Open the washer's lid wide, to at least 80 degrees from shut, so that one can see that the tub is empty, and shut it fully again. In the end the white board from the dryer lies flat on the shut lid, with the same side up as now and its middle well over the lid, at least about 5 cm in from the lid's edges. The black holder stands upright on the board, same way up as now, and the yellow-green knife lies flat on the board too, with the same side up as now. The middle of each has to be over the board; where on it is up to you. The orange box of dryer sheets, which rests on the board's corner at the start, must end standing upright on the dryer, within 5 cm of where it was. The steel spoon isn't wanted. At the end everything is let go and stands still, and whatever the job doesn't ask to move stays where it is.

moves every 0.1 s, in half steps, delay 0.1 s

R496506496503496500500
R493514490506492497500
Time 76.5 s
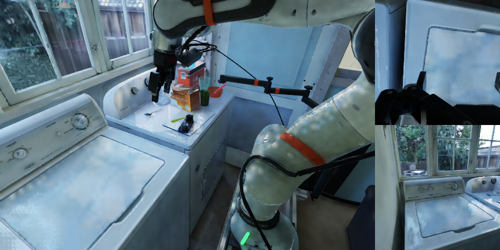C533 R481578410482598499466493406088e588514338

R484530479511484494491
R475546471518476492491
R468562464525466491489
R463572458529462489500
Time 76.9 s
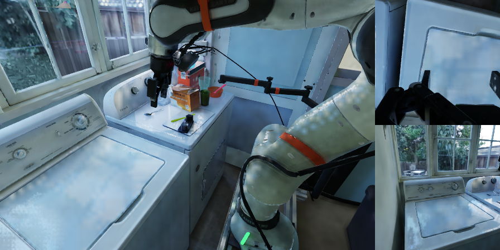C533 R478583406486599503474499403079e588514338

R475554468522470491500
R475556468522468491500
R472558469525466491500
R477544478521472495500
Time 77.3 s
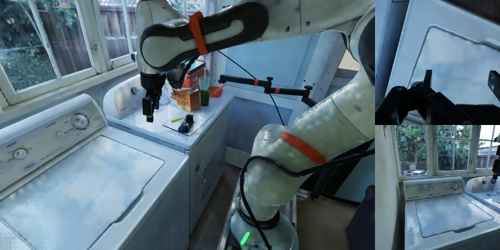C533 R473592400490599512490511401075e586514338

R473552470524468492492
R470558467525464491492
R476546475521472492494
R473552470521470492500
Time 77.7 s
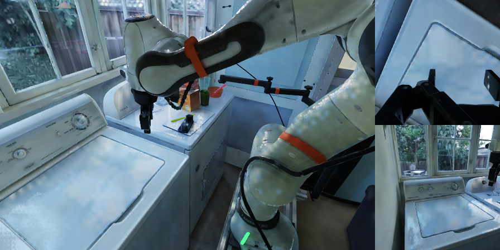C533 R470599395492598520504521402066e585513338

R469556469524466492500
R474544476520472494500
R472552469521470492492
R468558464525466491492
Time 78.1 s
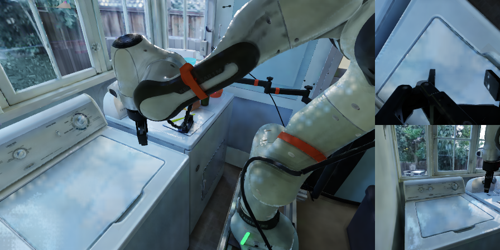C533 R466607390494595530521530407065e580512338

R473546473520474494494
R469554466521472492500
R466556463522468491500
R472544471518476495500
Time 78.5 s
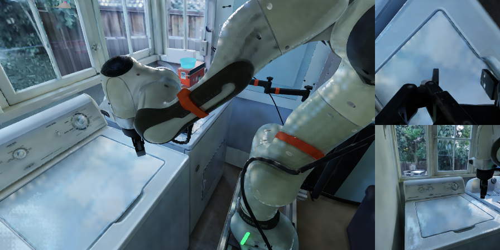C533 R462615385493592539537539416058e575511338

R469552466520472494492
R466558463522470493492
R472546471518476495493
R468554464520474494495
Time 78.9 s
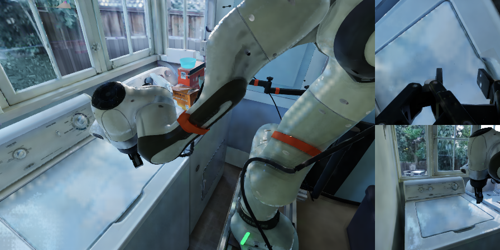C533 R458623379491588547551545426050e568510339

R463558463521470492495
R468544473517476494500
R463552469517474494500
R456554468521470492500
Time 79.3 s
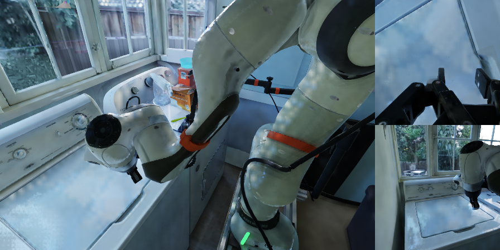C533 R455629374489584553561548437045e561509339

R462542476515476495500
R464548472510474498500
R464550472507472501500
R471552470499470510500
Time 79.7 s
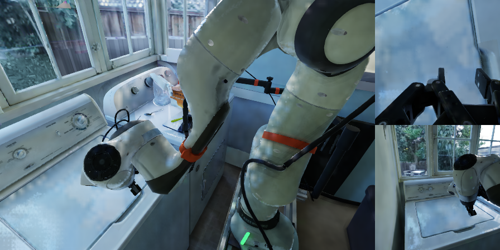C533 R451637369484580558571550451045e553509341

R482554467489470515500
R493538478488480513500
R505532483482482516500
R508524486479484519500
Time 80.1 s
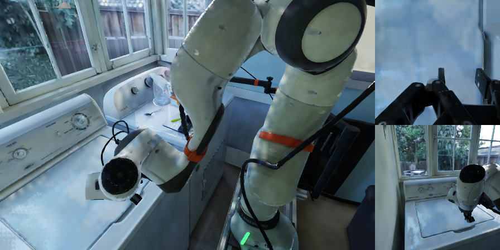C533 R448644364470580552575553461045e548510343

R511524485478484518500
R514516494483490512500
R511512494485492510500
R508510491486492512500
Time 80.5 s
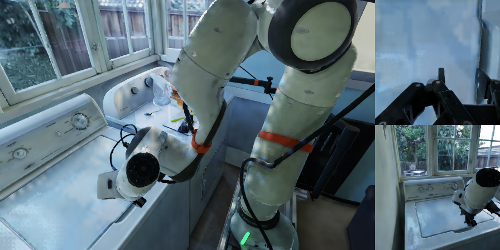C533 R449648363462582543574555462045e547510344

R508512491486492512500
R511514491485492510500
R510514493485492510500
R510514493485492508500
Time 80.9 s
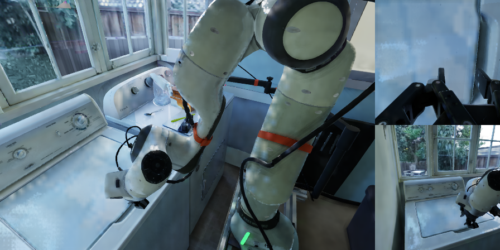C533 R450650361454581536573557463045e547510345

R504508496489496506500
R499504499492498503500
R493498499494500503500
R493496499
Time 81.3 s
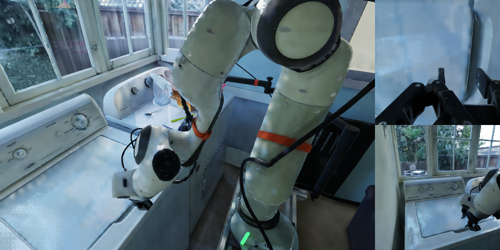C533 R451651360452582532572558462045e546510346

R494496500
R494496500
R496496502
R497498503
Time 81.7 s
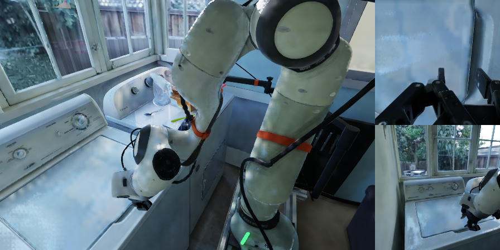C533 R450651360451582531572558461045e545510346

hold
hold
hold
hold
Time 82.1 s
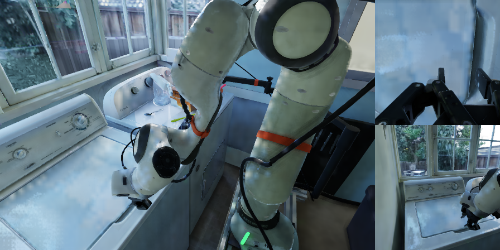C533 R450651360451582531572557461045e545510347

hold
R497512503
R496526507
R493536507
R490542510
R488540510
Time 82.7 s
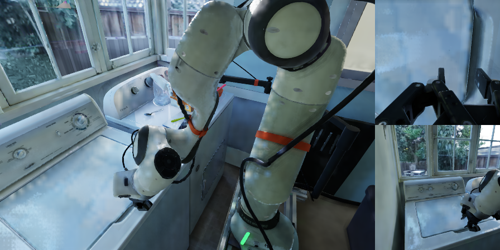C533 R450654360451582529572557461045e542511348

R485536510
R485530510
R483524509
R483520509
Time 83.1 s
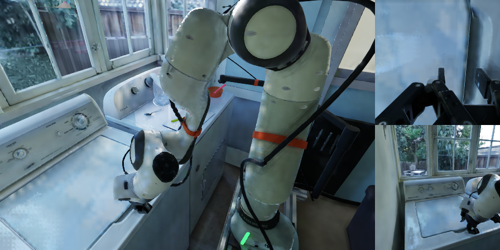C533 R449659361452583529573556460045e537513351

R485518510
R486520509
R488522510
R492518509
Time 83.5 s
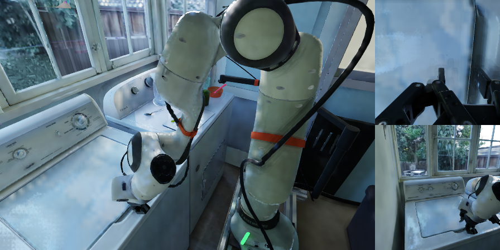C533 R447660362451583529572556460045e534514353

R492518509
R490516510
R489516512
R486514512
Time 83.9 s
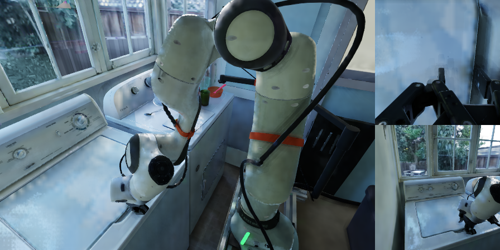C533 R446662363451583529572556460045e531515354

R489510512
R492508509
R496506507
R499504507
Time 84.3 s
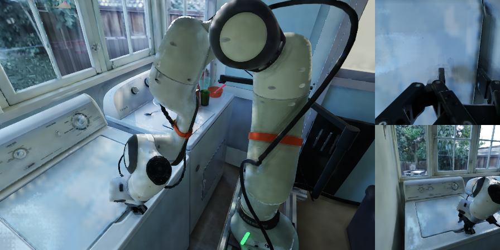C533 R445663363452583529572556460045e530515355

R499504507
R499504507
R499504504
R501504501
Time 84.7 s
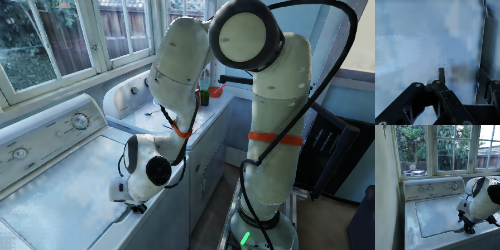C533 R444663364451582529572557460045e529516355

R501504501
R501504501
R501504501
R501504501
R501504501
R501504501
R501504501
R501504501
R481486512506498500500
R460470523508494497500
R456454527511492497500
R452438529511490497500
R447424533511488500500
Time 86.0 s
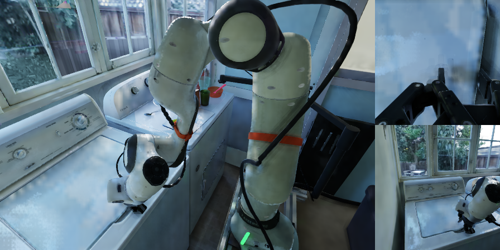C533 R444663364454583530575555462045e529516355

R442408536513488504500
R442402536523490502500
R442396536535490500500
R442394536544500503500
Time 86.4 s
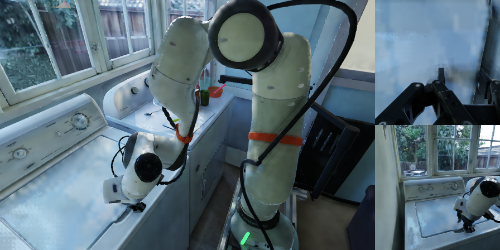C533 R444663363460587530581549468045e529515355

R441392538553508505500
R441390538555516508500
R441390538555518508500
R439392539554520506500
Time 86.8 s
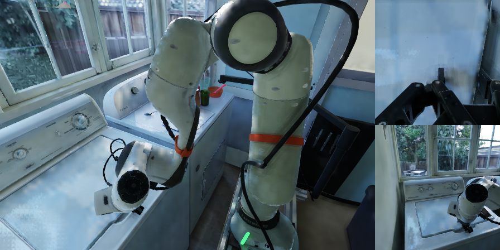C533 R444662364467582547582550472045e529515351

R438398538551520504500
R438408538550520502500
R438416538550522500500
R438422538548522498500
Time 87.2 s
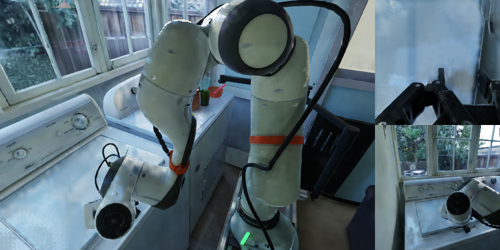C533 R444657365476568569580555474045e525517347

R438424538548524498500
R440410535539524511500
R442396533528522526500
R445382530521520536500
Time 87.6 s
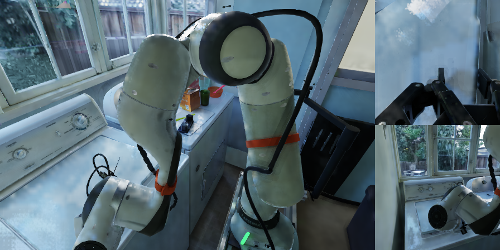C533 R445656365485558580578557474045e518521345

R446368526516516542500
R447358525516514545500
R446366523514508538500
R448360520514508540500
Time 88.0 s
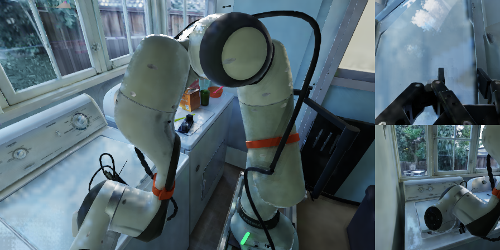C533 R445651366487553584565568467045e519520344

R451336517513504533500
R451348517512500528500
R451362517511498521500
R455346513511494518500
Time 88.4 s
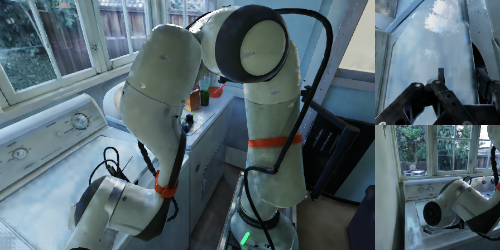C533 R445643366486550585558574466045e523518343

R458366513510494515500
R448346518509494514500
R450366516509494511500
R443350521509494511500
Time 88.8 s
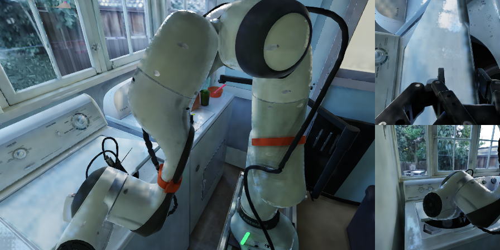C533 R443634367484548586555577468045e530515342

R433340525507494510500
R437358524505496510500
R430350528505496510500
R419344534502496507500
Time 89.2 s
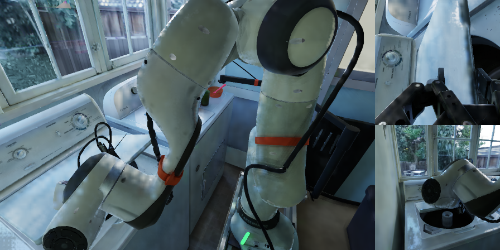C533 R440623369483546587554578470045e536513341

R427368528502496504500
R419364534
R411366540496492502500
R400362546490490499500
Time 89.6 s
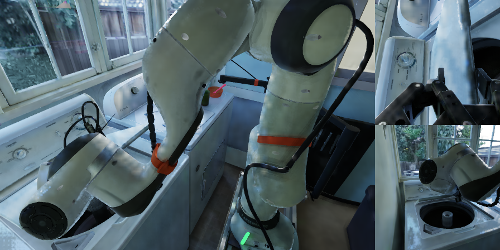C533 R433608372482545588554579471045e541511341

R412388539492490500500
R405392543489488500500
R400398546484484499500
R387396554482482499500
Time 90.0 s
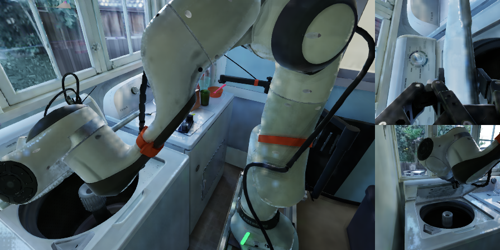C533 R424595377481547586556577470045e542511342

R378392561480482498500
R371394563480482498500
R368404566480482498500
R372418564481484496500
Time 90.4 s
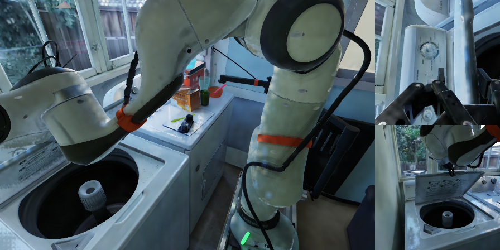C533 R410581384477554581559574467045e540512345

R378432561483484498500
R387444554484486496500
R390452551486486498500
R390452548484486499500
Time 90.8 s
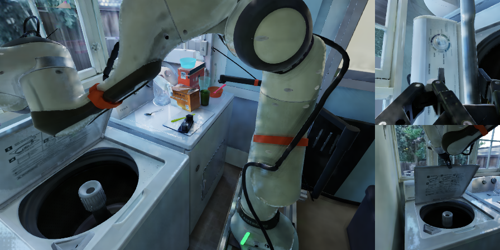C533 R398573392475559577562571465045e532514348

R393456545484484499500
R389458547484484499500
R387458548484484499500
R389460547484484499500
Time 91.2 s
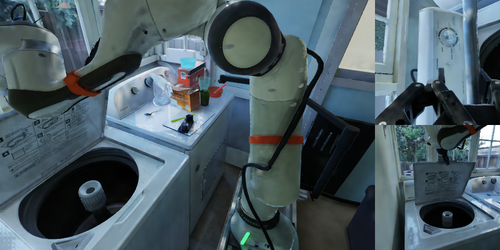C533 R387568398474564572564567464045e524518352

R387464545484484499500
R390468545486486501500
R412474533487488502500
R420478527489490500500
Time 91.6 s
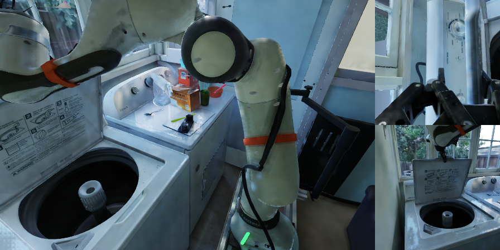C533 R375565405471568568566565463045e514524356

R430480522489490500500
R437480518490490499500
R443482515490490499500
R448484512490492499500
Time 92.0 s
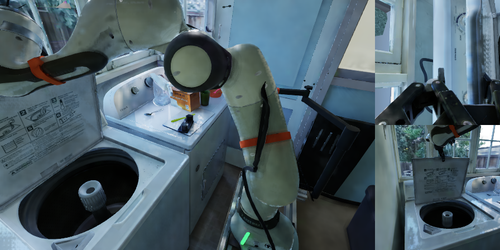C533 R369564409470570565567564463045e508529358

R455484507493492499500
R461486504493492499500
R470486497494492500500
R472488495493492499500
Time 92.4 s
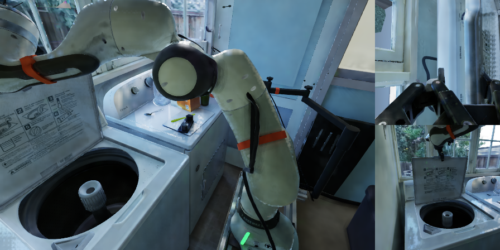C533 R364563412470571564568563462045e502535360

R473488494493492499500
R473488494493492499500
R473488494494494500500
R478488491494494500500
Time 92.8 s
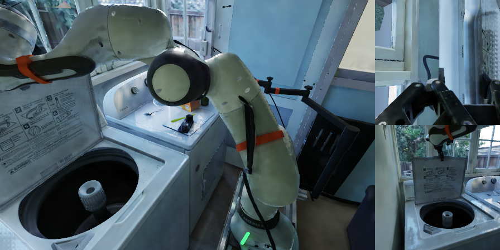C533 R362563413470572563568562462045e500538360

R481488488494494500500
R485488486496492499500
R488488483496492499500
R491490483496492499500
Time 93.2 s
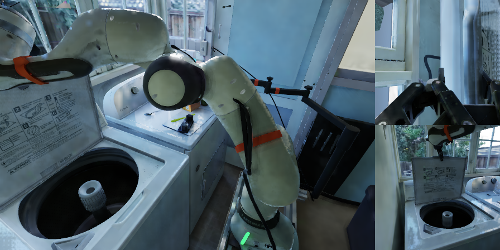C533 R360563414470572563568562462045e497541361

R491490483494494500500
R492490485497494500500
R494492489
R497496494
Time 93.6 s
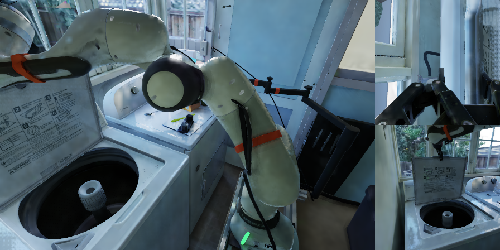C533 R360562412468573561569561462045e497541360

hold
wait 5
R513502495
R524502489502500504500
R544506476503500506500
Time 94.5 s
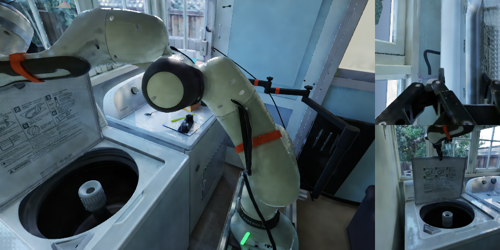C533 R359562412468573560570561463045e498540360

R567508466503502508500
R592514460505502510500
R612518456506502508500
R601516465507502507500
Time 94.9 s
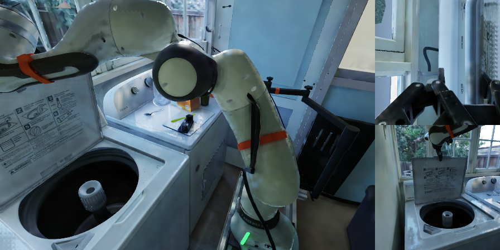C533 R364564406465572560567564463045e506531359

R606522465507502507500
R608528463507502510500
R599528467509500511500
R605534463509500511500
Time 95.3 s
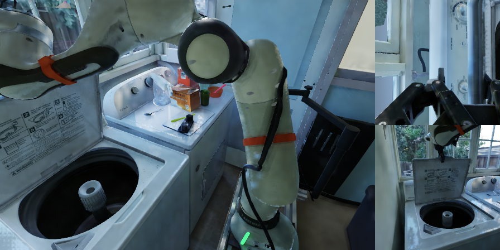C533 R373566402464570561566566463045e516522356

R606536462510500512500
R598532465510500512500
R599534464509498514500
R599536461509498514500
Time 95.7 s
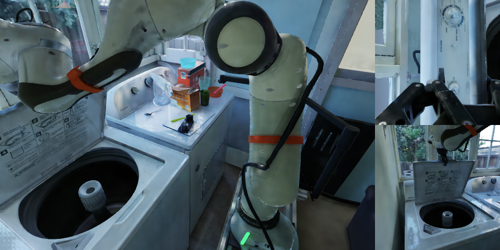C533 R384572396462567564563569464045e528516352

R595534462509498514500
R596538461509498514500
R593538458510496515500
R589536460510496515500
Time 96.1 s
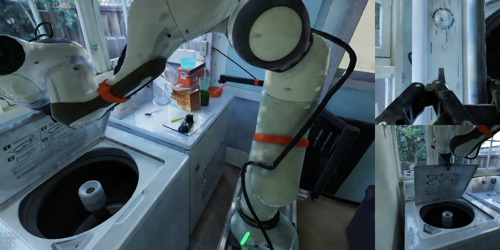C533 R395579391460564565560572466045e537512349

R586540460510496515500
R586542460509496517500
R579538464508496515500
R576542465508496515500
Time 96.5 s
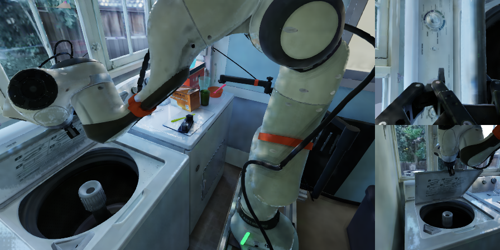C533 R407589385457560567557576468045e546510345

R574542467509498517500
R564534472509498517500
R560536474511496518500
R558536475511496518500
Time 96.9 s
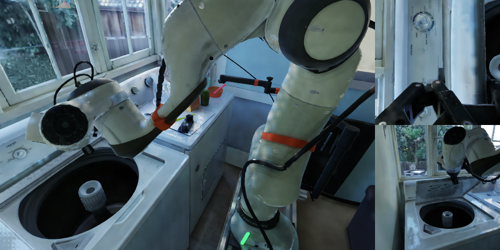C533 R417599380455557569554579470045e551510343

R550530478511496518500
R549534480509496517508
R547534481511496518508
R540526486511496518505
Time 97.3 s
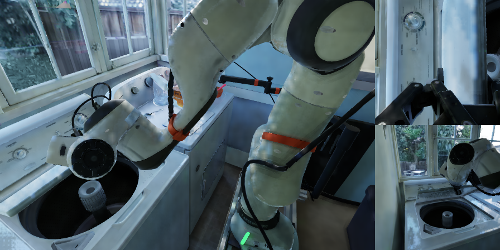C533 R424610376453555569551581471050e552509342

R536530484510498515500
R531532488510498512500
R520520494510498512500
R514524494510498512507
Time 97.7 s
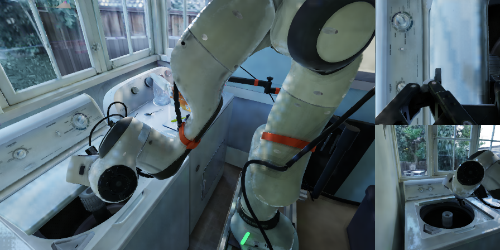C533 R431623372452554569550582471053e549510342

R514530494512498511507
R508514497512498511505
R510520495510498510500
R510524495512498511500
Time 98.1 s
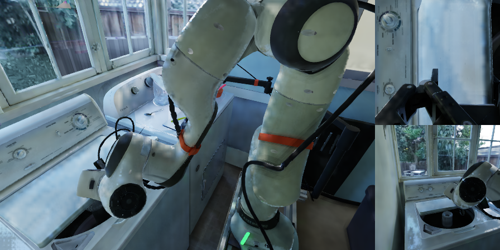C533 R434632371452555569550581470060e544511343

R508528494512496511500
R508532494512496511500
R508528494507496507500
R510522493504496501500
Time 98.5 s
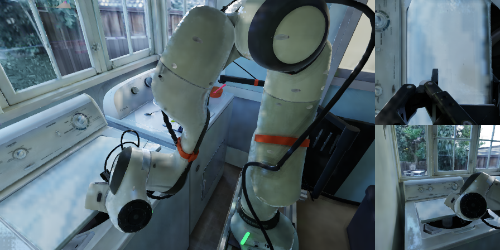C533 R438643370453555569551581470060e536513345

R507512493500496494500
R504504493497494489500
R498500493492494485500
R497500494491494481500
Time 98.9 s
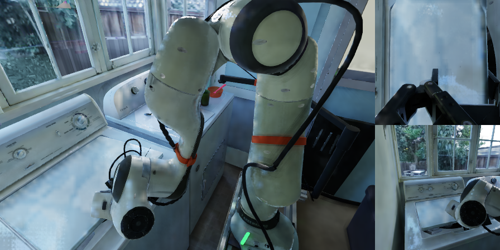C533 R441651369457560568556576467060e531514346

R493498496489494479500
R489498498491494481500
R484494499491494483500
R482490499492494488500
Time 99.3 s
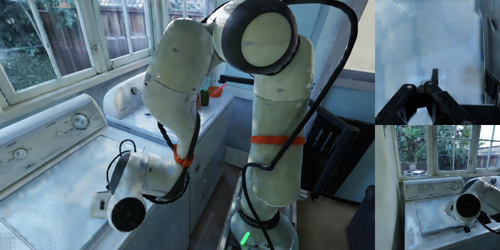C533 R444658367468571562567564462060e529515348

R480486501495494490500
R480482501495494493500
R479480499497494497500
R479478499499494499500
